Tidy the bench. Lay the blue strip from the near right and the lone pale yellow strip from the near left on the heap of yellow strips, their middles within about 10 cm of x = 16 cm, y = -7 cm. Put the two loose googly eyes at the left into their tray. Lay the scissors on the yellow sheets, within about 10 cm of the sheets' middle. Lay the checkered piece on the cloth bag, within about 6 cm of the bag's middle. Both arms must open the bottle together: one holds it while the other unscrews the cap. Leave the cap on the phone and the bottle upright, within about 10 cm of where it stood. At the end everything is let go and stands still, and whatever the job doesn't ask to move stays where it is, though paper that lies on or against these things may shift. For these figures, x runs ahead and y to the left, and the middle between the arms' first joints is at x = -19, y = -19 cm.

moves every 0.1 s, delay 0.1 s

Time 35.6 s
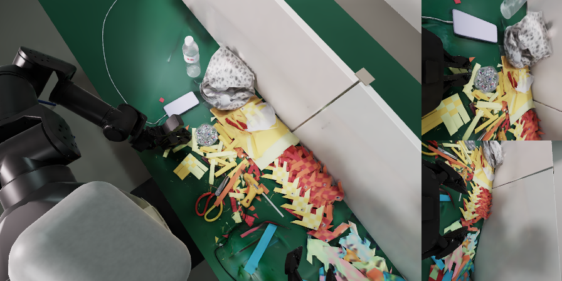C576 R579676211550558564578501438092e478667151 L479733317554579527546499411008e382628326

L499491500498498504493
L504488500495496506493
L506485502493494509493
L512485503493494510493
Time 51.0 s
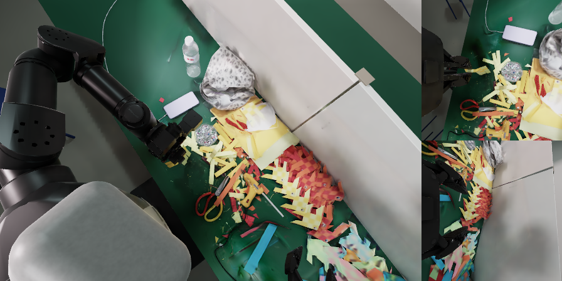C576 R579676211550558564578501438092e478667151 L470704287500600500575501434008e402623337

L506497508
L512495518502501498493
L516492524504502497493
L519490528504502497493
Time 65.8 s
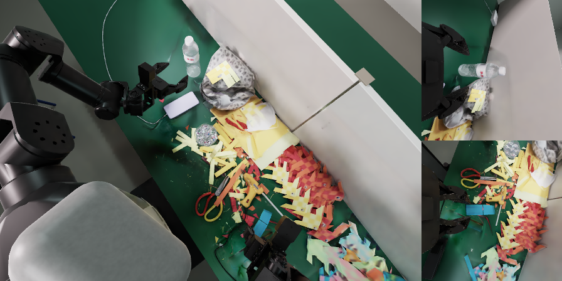C576 R539699221513598517581500441037e536633134 L471700380554535577582500443092e384616333

R478498527
R477499528501501500490
R476499530
R476499528501501500490e518495526
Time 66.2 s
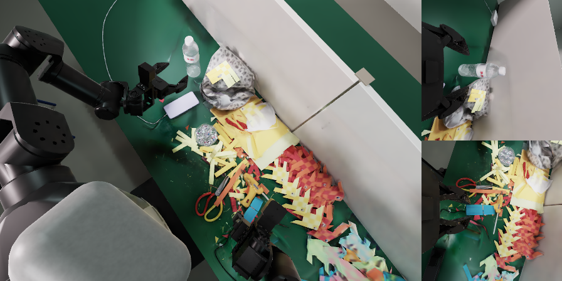C576 R531698233514598517579499439037e538638144 L471700380554535577582500443092e384616333

R480499527501501499490
R478500528501501499490
R478500527e519490535
R479500526500500499490e518488538
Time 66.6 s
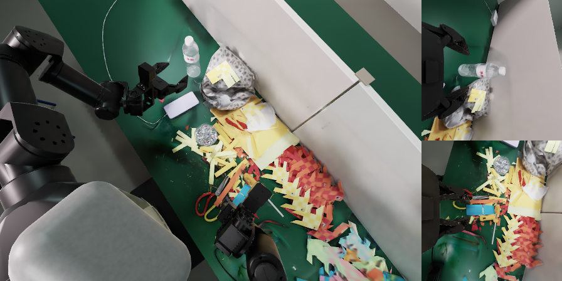C576 R522698244515597518577500436037e545637156 L471700380554535577582500443092e384616333

R479501528501501499490
R480502526501501499490
R480502526500501499490e510489543
R480502528500502499490e508486547
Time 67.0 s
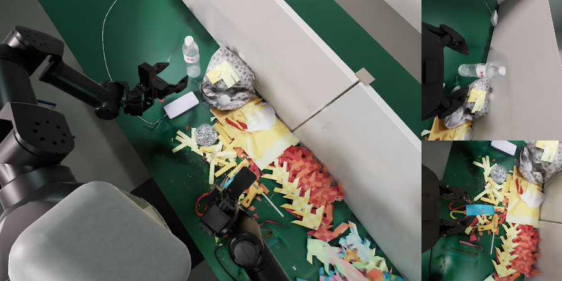C576 R513699255515597518575501434037e549635171 L471700380554535577582500443092e384616333

R481501526
R480502525500501499490
R478502527500502499490e496491545
R480502526500501499490e495490543
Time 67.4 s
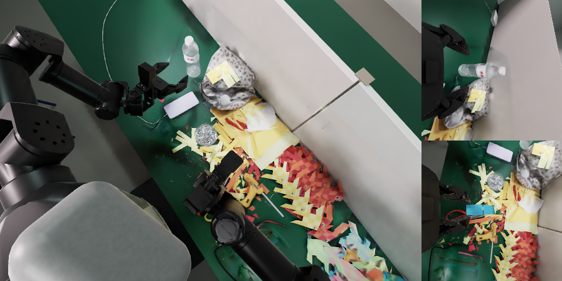C576 R505699267517597518572500431037e550632188 L471700380554535577582500443092e384616333

R486506525
R490510524501501499490
R498518523
R504526522e496490521
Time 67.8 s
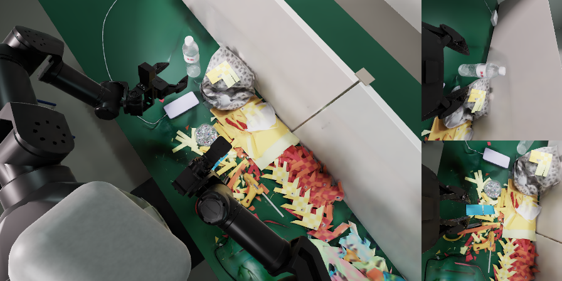C576 R500702277518596519572500430037e547630202 L471700380554535577582500443092e384616333

R508525517e498487519
R515522517
R517525517
R516524515
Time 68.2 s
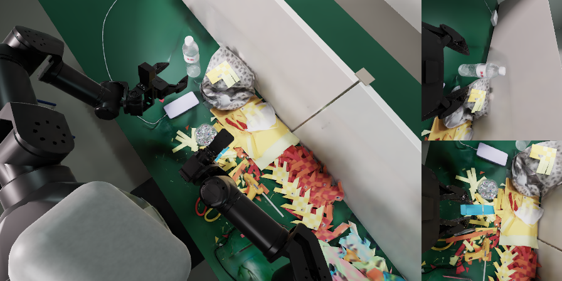C576 R504712285518596519572501430037e545628208 L471700380554535577582500443092e384616333

R513524513
R511525511
R510525508
R508524507
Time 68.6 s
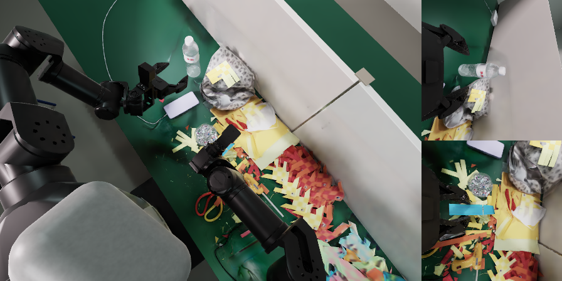C576 R510722291518596519571500430037e543629211 L471700380554535577582500443092e384616333

R504518505
R502512503
R500506501500500500515
R499503499499500500515e497508497
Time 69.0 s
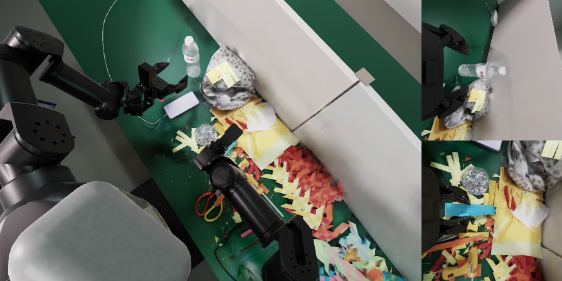C576 R512727293518596519571500430038e541631212 L471700380554535577582500443092e384616333

R497496497499500500512e499507494
R497490495500501501505
R495488487
R494488479500502501500
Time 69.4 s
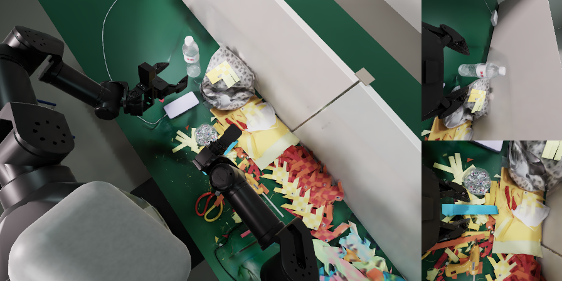C576 R511725291518597518571499430050e541632210 L471700380554535577582500443092e384616333

R492494474499504501494
R491500471499504502494
R489504468499504503493
R490504466498504502495
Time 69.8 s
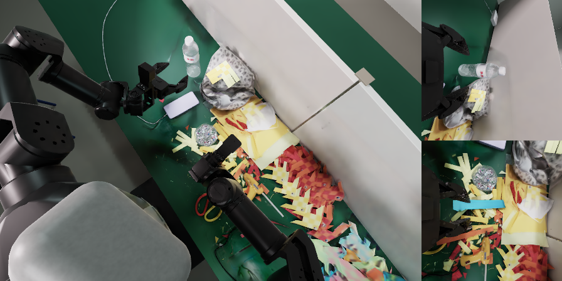C576 R508723281518597516567500426046e544634203 L471700380554535577582500443092e384616333

R488504466498504502494
R488504467498504502500
R489504468498504502494
R490504472499504502500e505498488
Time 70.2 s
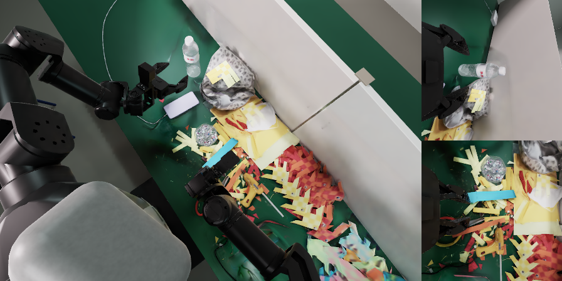C576 R505724268517598513562500422039e546636194 L471700380554535577582500443092e384616333

R493503479499503502500e505494494
R496501483
R497501486499502500500
R496502486
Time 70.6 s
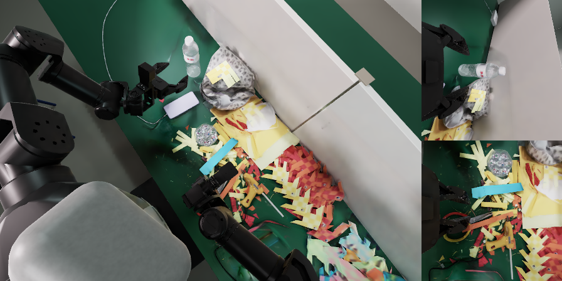C576 R502724261516598511559500419036e547636191 L471700380554535577582500443092e384616333

R495502488e504495499
R497502490499501501500e505492502
R499500494
R498500496
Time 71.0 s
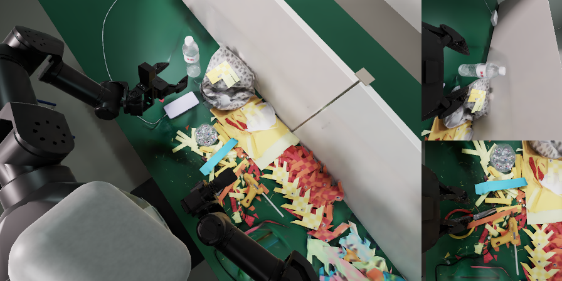C576 R501725256515598510558499418036e548635190 L471700380554535577582500443092e384616333

R498500495500501501500
R499501494e504492504
R498501493e504491506
R499500495
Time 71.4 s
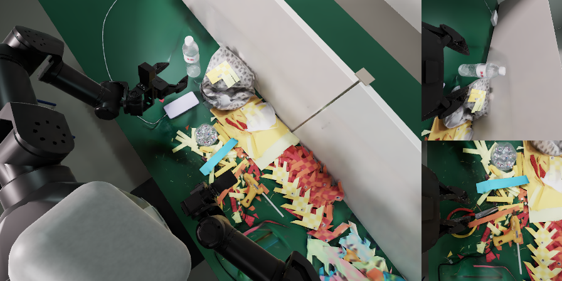C576 R501725254514599510557500418036e549633190 L471700380554535577582500443092e384616333

R498500498
hold
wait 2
R501504498
R502508496
